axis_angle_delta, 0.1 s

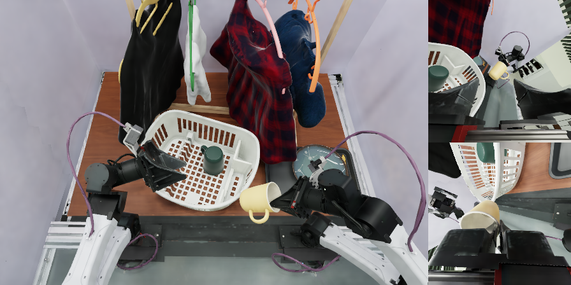R 61 -153 229, 40 65 -65, -23 -61 -76, 6. L 125 119 322, 30 -94 15, -68 -10 73, 86. Camera -151 30 965, 48 0 -88, 1 -100 1

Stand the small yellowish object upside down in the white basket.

right position: 1.8 5.4 4.3; rotation: 0.96 -0.25 0.11 17.2; gripper: 0.0
left position: -0.7 -0.4 0.8; rotation: -0.82 0.41 -0.40 6.7; gripper: 8.7
